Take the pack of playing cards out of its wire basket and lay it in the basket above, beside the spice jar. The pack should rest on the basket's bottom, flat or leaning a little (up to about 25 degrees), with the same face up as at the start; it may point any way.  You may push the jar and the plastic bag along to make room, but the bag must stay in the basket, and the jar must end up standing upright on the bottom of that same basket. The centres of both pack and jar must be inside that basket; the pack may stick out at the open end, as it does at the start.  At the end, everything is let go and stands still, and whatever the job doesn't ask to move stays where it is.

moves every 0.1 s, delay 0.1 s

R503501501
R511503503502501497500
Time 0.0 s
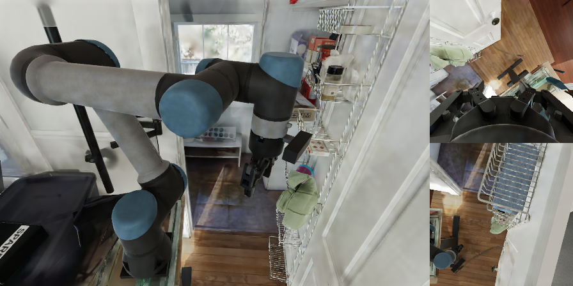C532 R524593343497600501438498421085

R523506507504503494500
R535509511506505490500
R544512515507506488500
R551513519509507486500
R556512524512507484500
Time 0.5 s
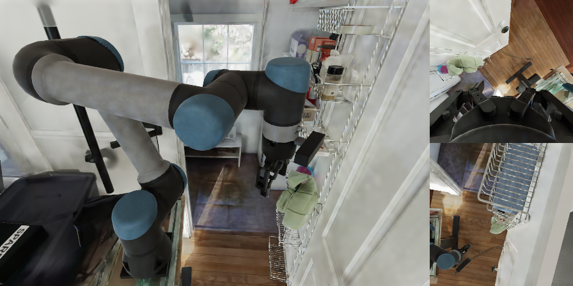C532 R535595346508599506435510425085

R558511528514506483500
R557509531515505483500
R554507533516504484500
R549504535517504484500
R543502536517502485500
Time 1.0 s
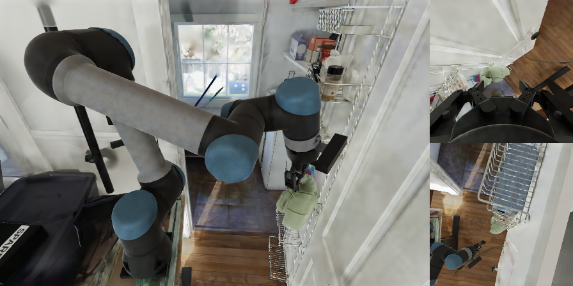C532 R564598360538589526436545438085

R536500536517501486500
R529499535516499488500
R522498533515499489500
R515498530513498491500
R510498525511498493500
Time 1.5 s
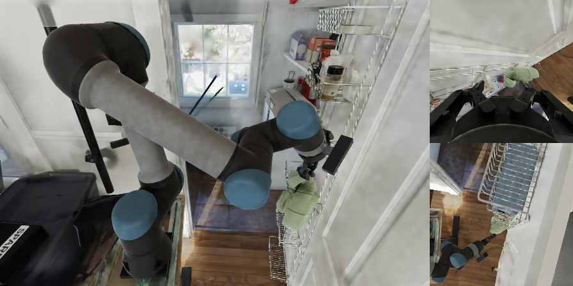C532 R579596374556570545449572453085

R505499519508498496500
R502501512505499498500
R500503506
R499504503
R498503502
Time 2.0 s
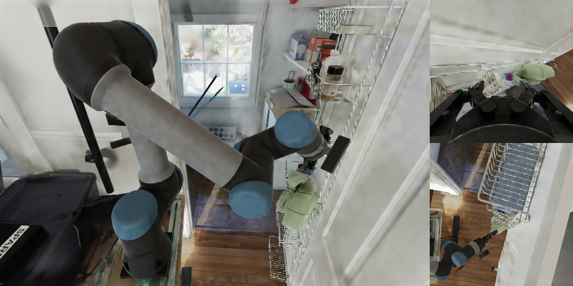C532 R581595380559561552454579459085

R498503501
R498503501
R499502501
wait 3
R503504503504502494493
R506507507508504489493
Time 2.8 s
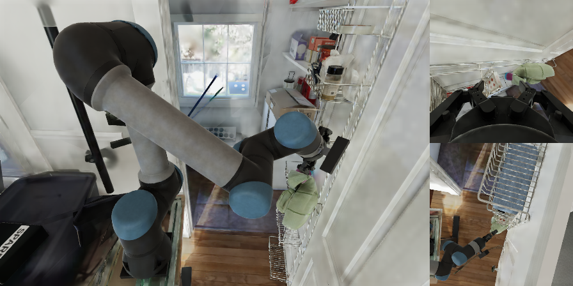C532 R581596381559561553454579459084

R508509509512505485487
R509508509512505485492
R509509509512505485486
R509509509511506485492
R508509509511505485487
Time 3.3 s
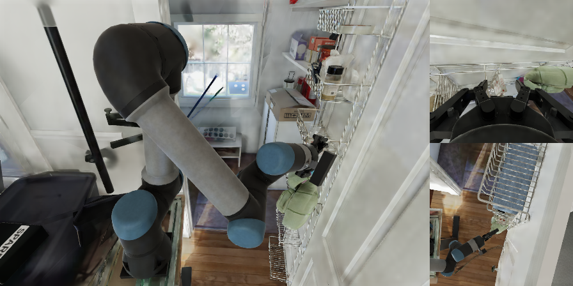C532 R585599385574537556472593477066

R508509509511505485493
R505507506508503490494
R505505506507503491492
R505503505507504491492
R506504506508504489493
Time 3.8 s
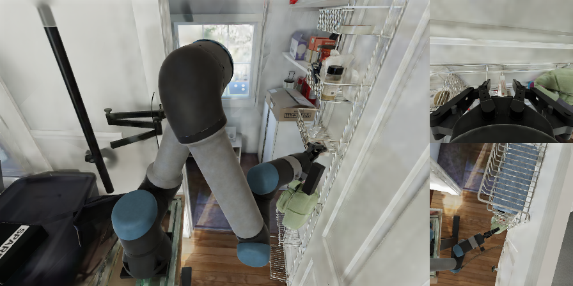C532 R587602388583514554489599491051

R506503506506503492500
R506503506504501495500
R506502507503501497500
R504502505502501497500
R504501505
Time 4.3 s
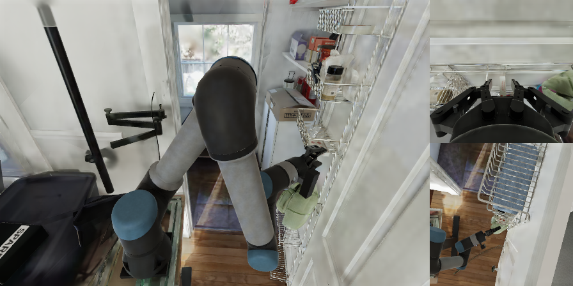C532 R590604391585501552498600500048

R504501505
R504500505
R503500504
R503500503
R503501504
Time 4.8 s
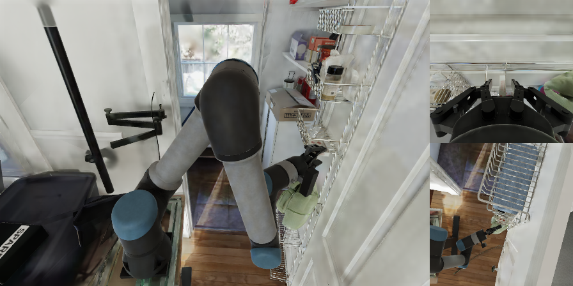C532 R591604393586500551500600500048

R503501503
R503501503
R503500502
R503500502
R502500502
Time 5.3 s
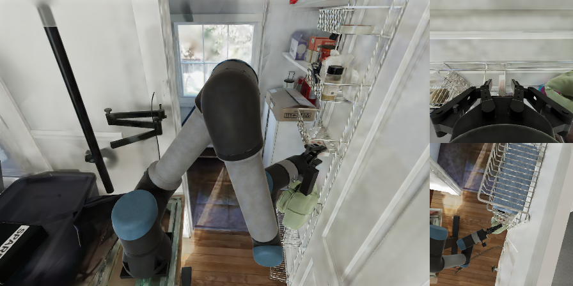C532 R592604394586500551500600500048

R502500502
R502500503
R503500502
R503501503
R503501502
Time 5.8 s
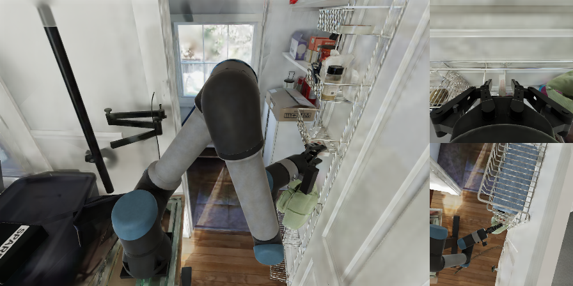C532 R592604395586500551500600500048

R502500503
R502500502
R502500502
R502500501
hold
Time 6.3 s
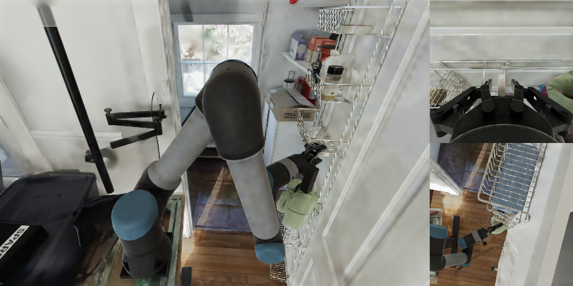C532 R592604396586500551500600500048

hold
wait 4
R500499500500500500460
R500499500500500500460
R500499500500500500460
R500498500500500500471
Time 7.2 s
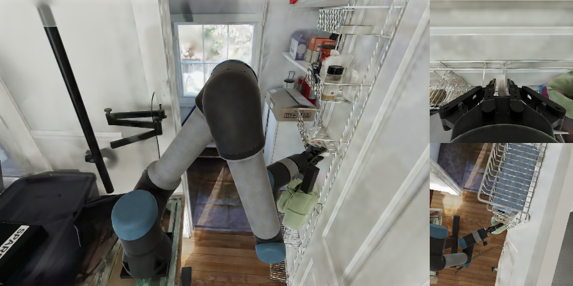C532 R593604396586500551500600500022

R500498500500500500484
R500497500500500500483
R498497495500500500483
R497496491
R497496487
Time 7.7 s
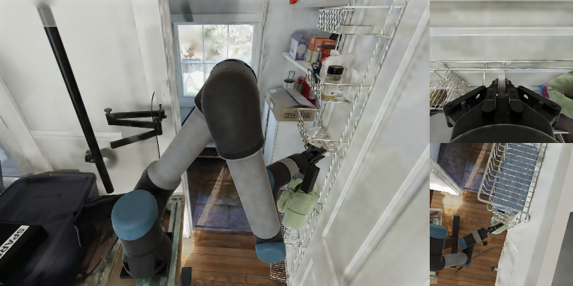C532 R593604396586500551499600500016

R497496487
R497496485
R497496484
R497496483
R497496483
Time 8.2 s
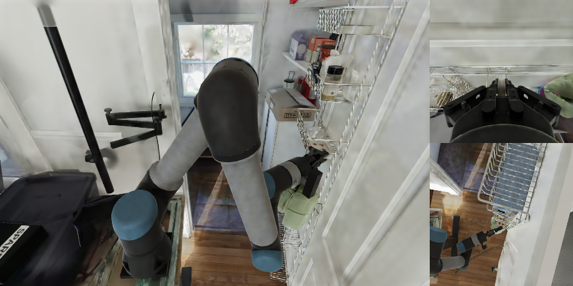C532 R592603389586501551499600500016

R497496483
R497496483
R496497483
R496497483
R496497483
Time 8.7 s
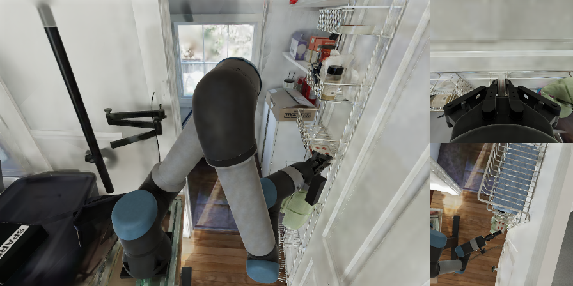C532 R591602382586501551499600500016

R496497483
R496496484
R496495484
R497491486
R497489488
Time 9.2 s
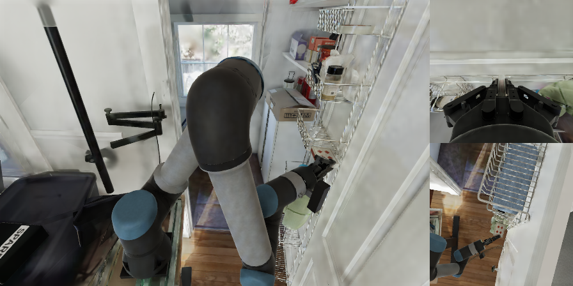C532 R589601375586500551499600500016

R498485492
R498484495
R499482498
R499483500
R500483500
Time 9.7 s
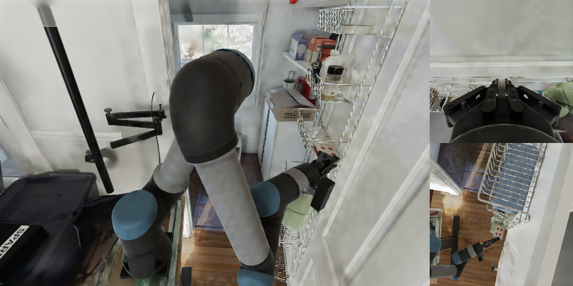C532 R589594373586500551499600500016

R500483500
R500482500
R499482500
R499482501
R500482501
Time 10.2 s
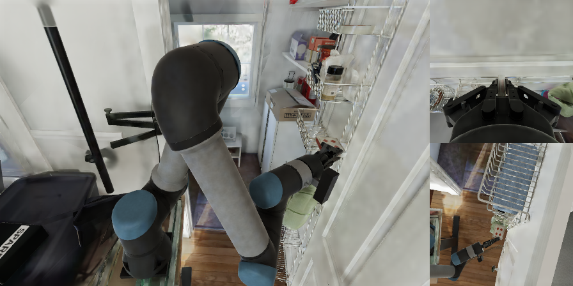C532 R589587373586501551499600500016

R500482501
R500482500
R500482500
R500482500
R500482501
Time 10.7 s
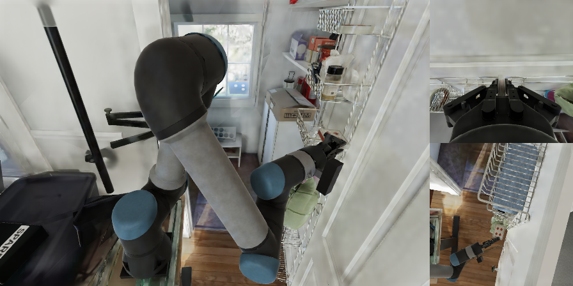C532 R589580373586501551499600500016

R499482501
R500482501
R500482500
R500482500
R499481501
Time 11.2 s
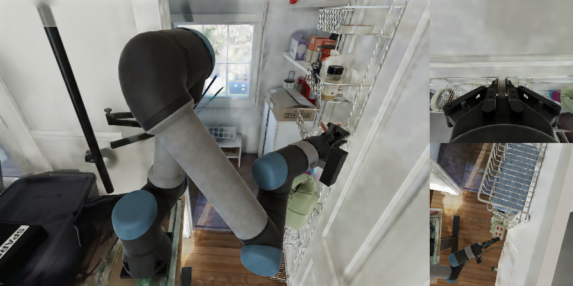C532 R589573373586501551499600500016

R499481501
R500482501
R500482500
R500482500
R499482500
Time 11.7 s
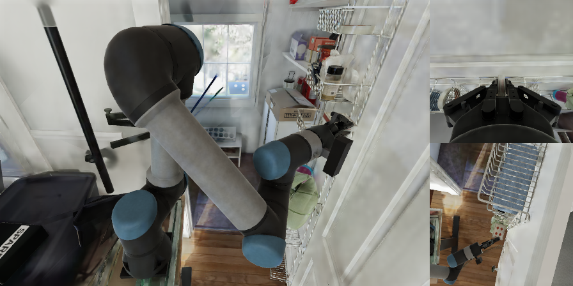C532 R589565373586501551499600500016

R500482501
R500482501
R500481501
R499482500
R499482500
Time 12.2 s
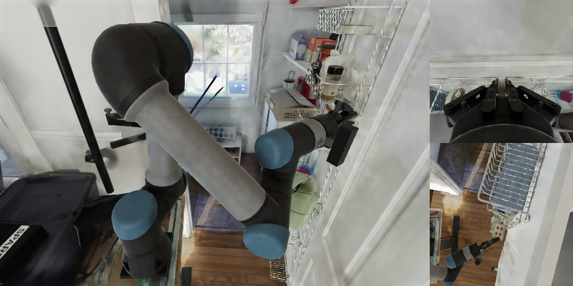C532 R589558374586501551499600500016

R499488500
R500493500
hold
hold
hold
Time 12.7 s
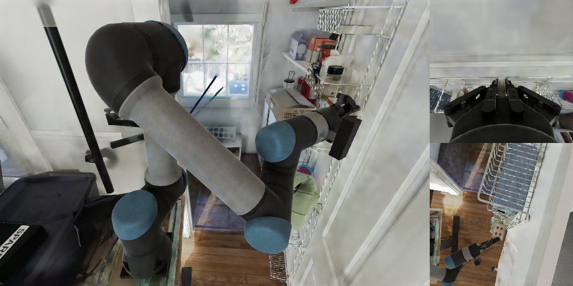C532 R589554374586500551499600500016

hold
R501499506
R502500512
R503500517
R503501516
R503501516
R504502516
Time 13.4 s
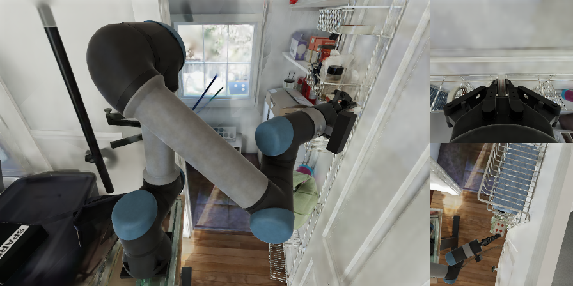C532 R590554379586500551500600500016

R504502516
R504502516
R503502510
R503502509
R503502509
